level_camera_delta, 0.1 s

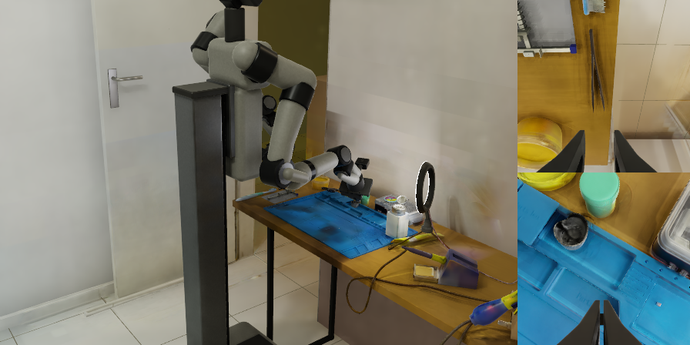R 347 773 1852, 25 79 56, 91 1 -41, 2. L 101 745 2124, 20 97 15, -60 0 80, 18. Base. Camera 837, 0 34 94, 100 0 0

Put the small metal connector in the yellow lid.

R488496526497500499498 L500500500500500500501
